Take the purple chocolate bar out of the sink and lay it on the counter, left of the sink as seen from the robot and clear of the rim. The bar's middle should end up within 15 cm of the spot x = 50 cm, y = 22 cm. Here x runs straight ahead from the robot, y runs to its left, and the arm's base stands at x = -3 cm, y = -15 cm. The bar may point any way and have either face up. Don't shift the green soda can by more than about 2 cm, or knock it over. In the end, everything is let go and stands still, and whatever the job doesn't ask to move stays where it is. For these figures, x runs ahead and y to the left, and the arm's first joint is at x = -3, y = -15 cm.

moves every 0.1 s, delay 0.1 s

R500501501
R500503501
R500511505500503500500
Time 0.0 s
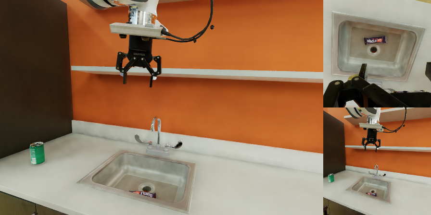C510 R478510382493599509401492509088e414441277

R501518508500505500500
R502534516500511500500
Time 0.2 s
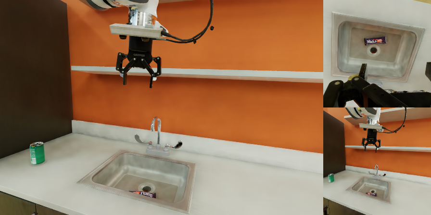C510 R478511383493599509401492510088e414441278

R502547522499516500500
R501563528498524500500
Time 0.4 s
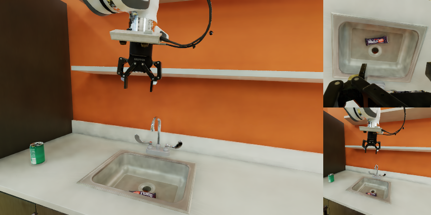C510 R479516384494599509401492515088e415441279

R501573532498530500500
R501579533498536500500
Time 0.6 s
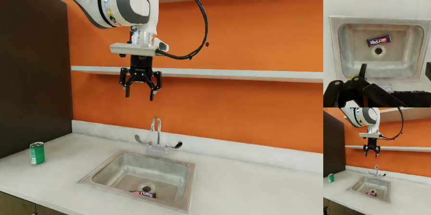C510 R479525388495600508404493526088e416440284

R502581532497540501500
R504580529497543501500
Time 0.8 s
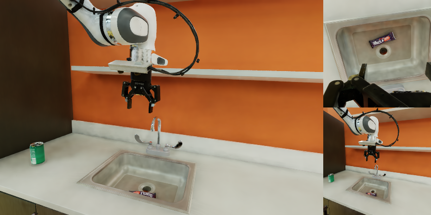C510 R479537393496600508410493543088e418440290

R505578528497544501500
R505578527497544500500
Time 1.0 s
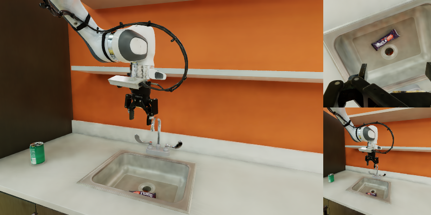C510 R479549397497600506421494562088e420441299

R505578526497544500500
R504580525497544500500
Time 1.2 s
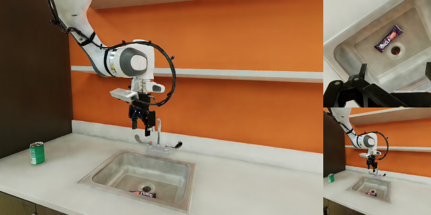C510 R479561400499600505437496577088e422442307

R504582525498544501500
R505585526498542500500
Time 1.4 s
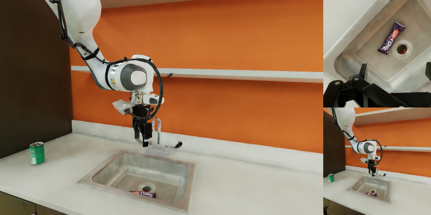C510 R479573403500600503455497589088e424445316

R505588527498540500500
R505590526498534500500
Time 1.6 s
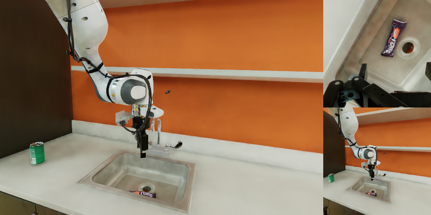C510 R480585405500600502475498597088e427449326

R505592525498528500500
R505585521499518500500
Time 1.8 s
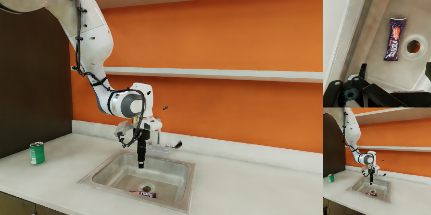C510 R480598407500600501492499600088e429455336

R505578518500510500500
R504561515500505500500
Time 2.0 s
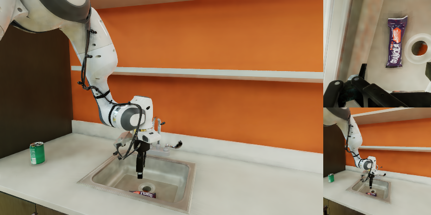C510 R480611409500600499501501600088e431463344

R504546513501503500500
R505527511502503501500
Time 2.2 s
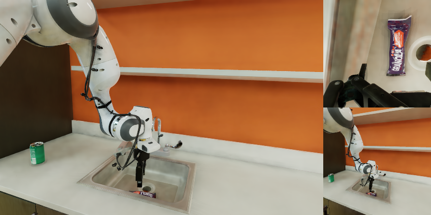C510 R480621410501600498502502600088e433469350

R504514510502503501500
R503505509502502501500
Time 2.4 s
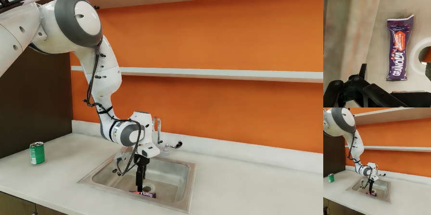C510 R480626411501600498503502600088e434472353

R502501508
R500500506
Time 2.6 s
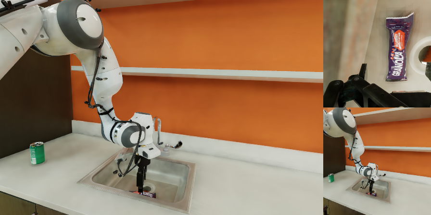C510 R481626411501600498503502600088e434473354

R500500505
R500500505
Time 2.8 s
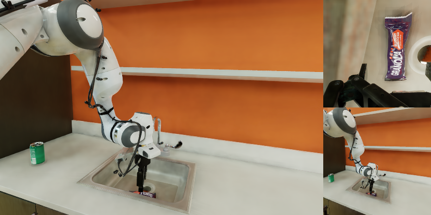C510 R481626411501600499503501600088e434473354

R500500504
R500501503
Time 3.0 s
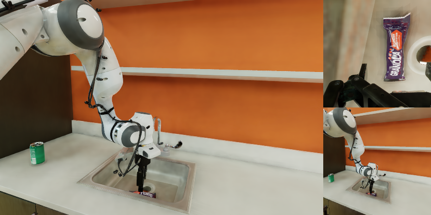C510 R481626412500600499504501600088e435473353

hold
hold
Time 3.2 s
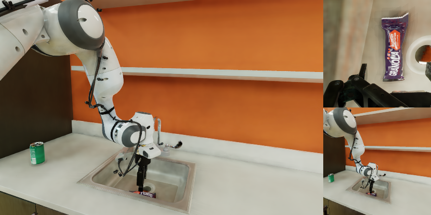C510 R481626412500600500504500600088e435473353

hold
hold
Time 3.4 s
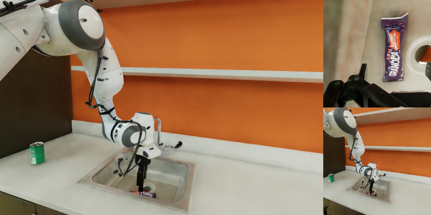C510 R481627413500600500505500600088e435474353

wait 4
R500501500
R499505500
R498510501
R497518502
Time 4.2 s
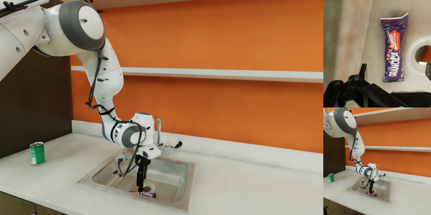C510 R481627413500600500505500600088e435474354

R496525503500499500500
R498530503
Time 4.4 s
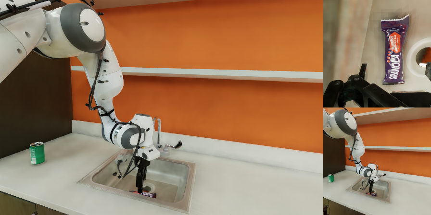C510 R480629413500600500505500600088e435476355

R499533503
R501529503
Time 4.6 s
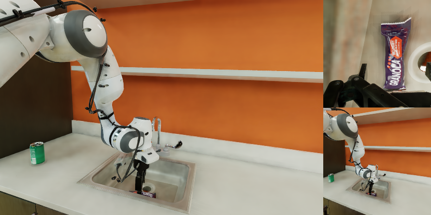C510 R479633413500600500504500600088e436478356

R502524503
R503515503
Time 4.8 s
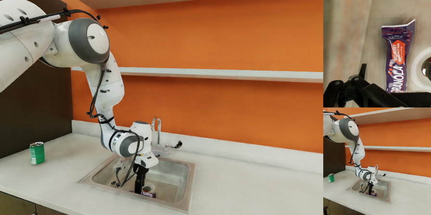C510 R479638413500600500505500600088e437482358

R503508502
R502503502
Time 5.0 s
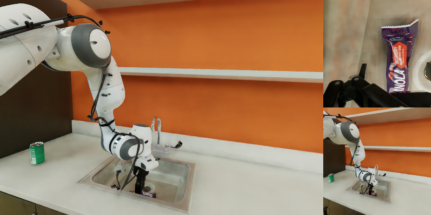C510 R479641413500600500505500600088e437484359

hold
hold
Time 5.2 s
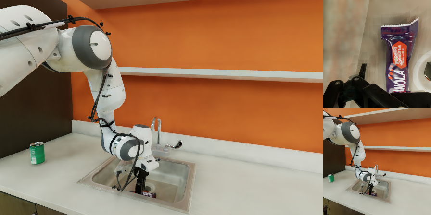C510 R480641413500600500505500600088e438484359

hold
hold
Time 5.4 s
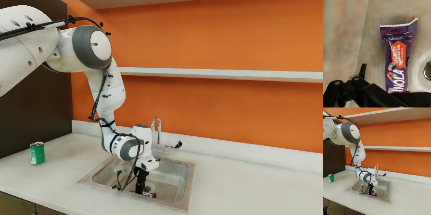C510 R480641414500600500504500600088e438484359

hold
R500500500500499500460
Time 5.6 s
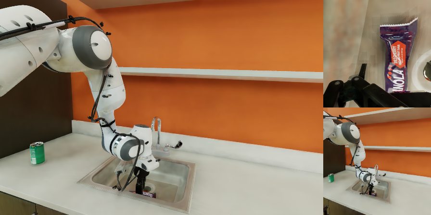C510 R480641414500600500504500600088e438484359

R500500500500499500460
R500500500500499500460
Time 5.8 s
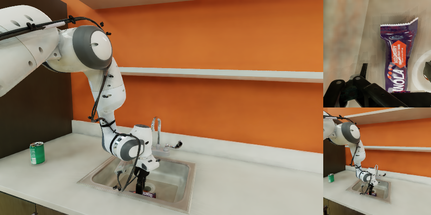C510 R480641414500600500503500600081e438484359

R500500500500500500460
R500500500500500500460
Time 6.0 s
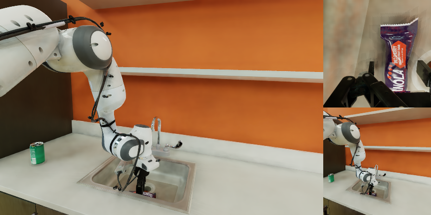C510 R480641414500600500503500600062e438484359

R500500500500500500460
R500500500500500500460
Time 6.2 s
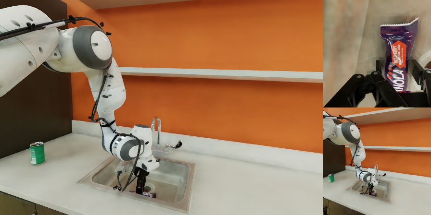C510 R480641414500600500503500600044e438484359

R500500500500500500460
R500500500500500500469
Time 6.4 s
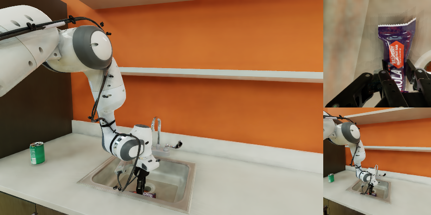C510 R480641414500600500503500600030e438484359

R500500499500500500471
R500500499500500500471
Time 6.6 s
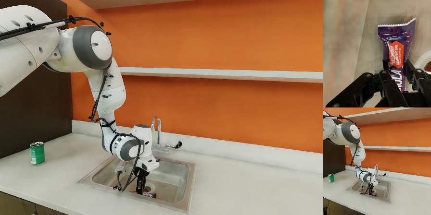C510 R480641414500600500503500600029e438484359

R500500499500500500471
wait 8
R500499499
R500498499
R500490499
R500483499
R499466500
R498449499
R490429499
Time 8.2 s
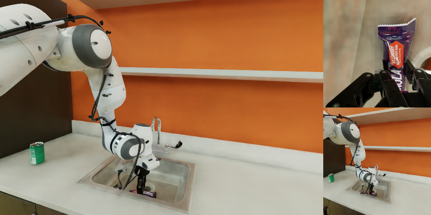C510 R480639415500600502503498600029e438483358

R482414498
R465408502497500501490
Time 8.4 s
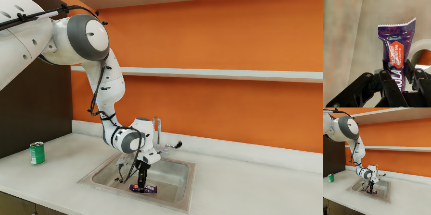C510 R481630417501600503503497600029e436477356

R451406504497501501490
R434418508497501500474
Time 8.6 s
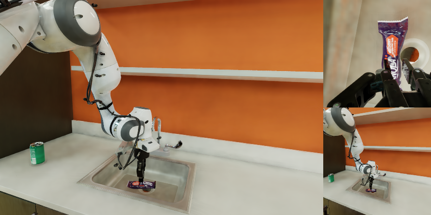C510 R477618419500600503502497600021e431470351

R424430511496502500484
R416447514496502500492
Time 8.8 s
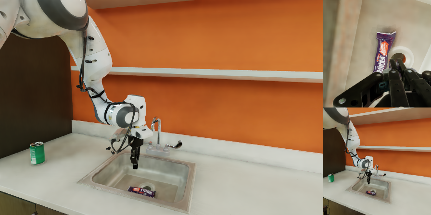C510 R468606423500600503501497600004e425463346

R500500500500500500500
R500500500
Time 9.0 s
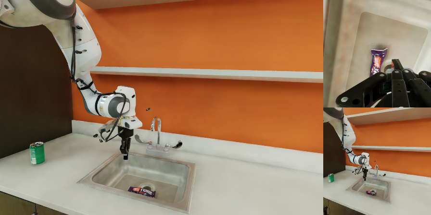C510 R456599428499600503500497600000e421459343

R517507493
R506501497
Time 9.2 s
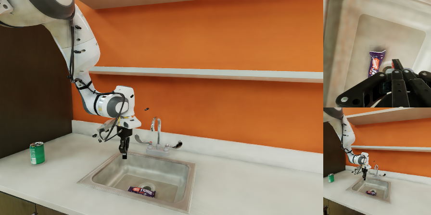C510 R458600427499600503500497600000e420459343

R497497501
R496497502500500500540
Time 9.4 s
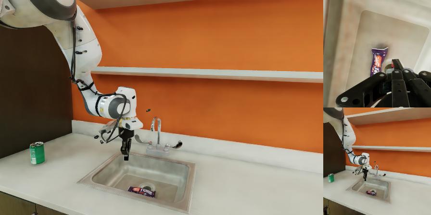C510 R459600426499600503501497600000e421459344

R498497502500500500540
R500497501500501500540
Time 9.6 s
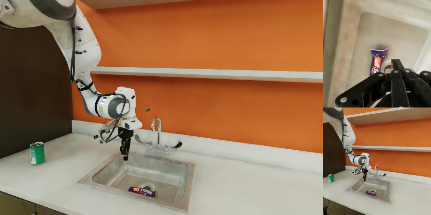C510 R458600427499600503500497600007e421459344

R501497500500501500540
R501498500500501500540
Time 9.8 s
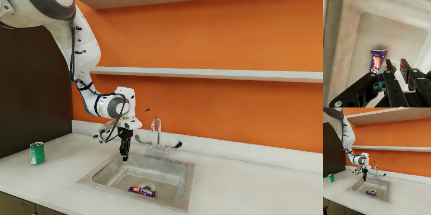C510 R458600427499600503500497600024e420459344

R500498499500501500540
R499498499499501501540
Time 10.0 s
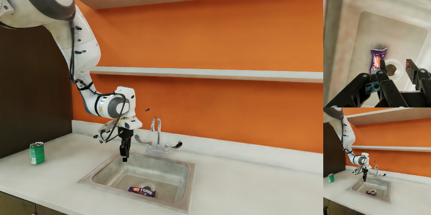C510 R458600427499600503500497600041e420459344

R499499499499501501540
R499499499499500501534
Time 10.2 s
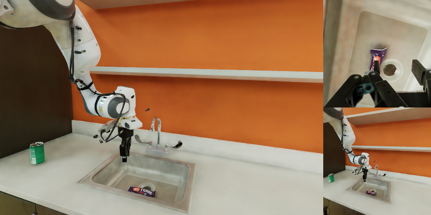C510 R458600427499600504501496600058e420459344

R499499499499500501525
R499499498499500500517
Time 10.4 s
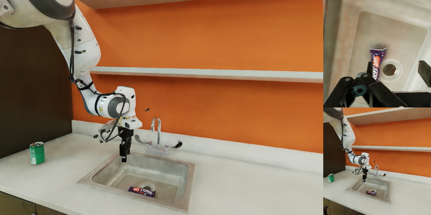C510 R458600427499600504501496600075e420459344

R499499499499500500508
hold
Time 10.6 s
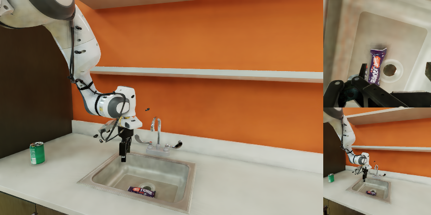C510 R458600427499600503501497600088e420459344

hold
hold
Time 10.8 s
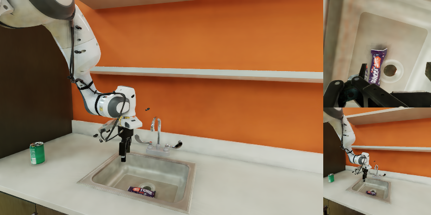C510 R458600427499600503501497600088e420459344

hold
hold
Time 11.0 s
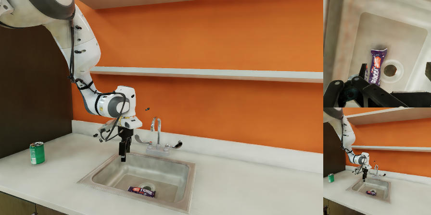C510 R458600427499600503501497600088e420459344

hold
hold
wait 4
